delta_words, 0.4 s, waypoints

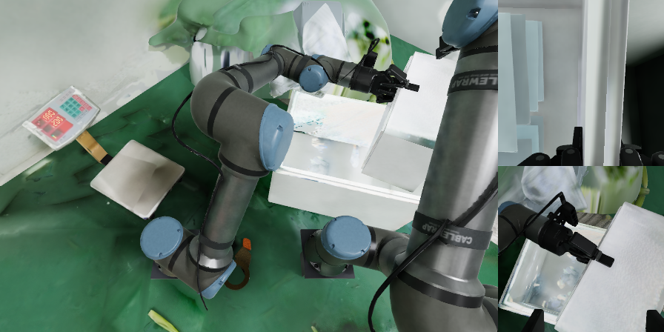R 441 378 482, 1 88 47, 100 -1 1, 88. L 488 591 588, 87 -12 -47, -12 -99 4, 25. Camera 1204, 0 87 49, 100 0 0

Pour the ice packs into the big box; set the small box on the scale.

R right 0 L left 4 down 7 away 9 tipnear 5 ccw 5 tipright 10 close 24
